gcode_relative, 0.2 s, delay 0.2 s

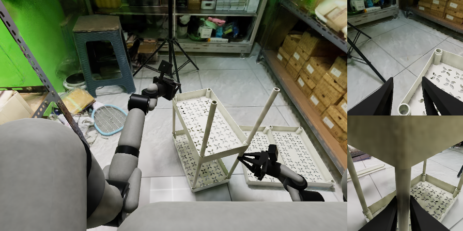R 421 -210 225, 47 88 -8, 88 -47 0, 14. L 679 50 391, 74 -62 -28, -64 -77 0, 36. Base. Camera 64 62 827, 70 -1 -72, 0 -100 1

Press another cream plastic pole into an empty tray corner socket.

T1 G91 G1 X0.0 Y0.0 Z0.0 A0.0 B0.0 C0.0 S0.0
T2 G91 G1 X3.4 Y15.8 Z-5.5 A0.8 B1.1 C3.2 S36.0
